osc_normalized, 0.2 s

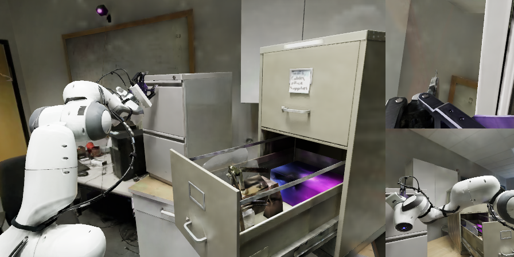R 750 317 666, 80 -16 58, 57 -10 -82, 83. Camera -190 -546 674, 81 53 -23, 54 -84 -4

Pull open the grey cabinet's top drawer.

[0.056, -0.010, 0.001, 0.000, 0.000, 0.000, -1.00]
